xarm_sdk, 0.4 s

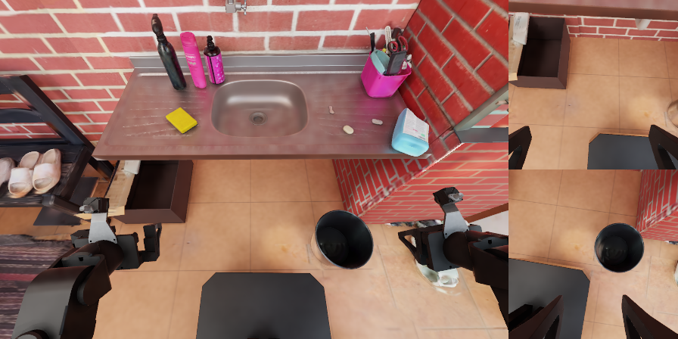R 330 -313 140, 46 8 -89, 17 -99 -1, 49. L 335 294 152, 67 4 -74, 7 -100 1, 99. Base. Camera 222 27 598, 51 2 -86, 1 -100 -1
right.set_servo_cartesian([330.0, -313.0, 140.2, -179.6, -27.7, 9.6])
right.set_gripper_position(417)
left.set_servo_cartesian([334.7, 293.8, 152.4, 179.5, -42.2, 4.6])
left.set_gripper_position(843)
base.move(0.0, 0.0, 0.0)

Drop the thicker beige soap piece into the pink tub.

right.set_servo_cartesian([329.9, -312.9, 140.1, -179.7, -27.7, 9.6])
right.set_gripper_position(415)
left.set_servo_cartesian([334.8, 293.7, 152.3, 179.4, -42.2, 4.6])
base.move(19.5, 1.4, -0.1)
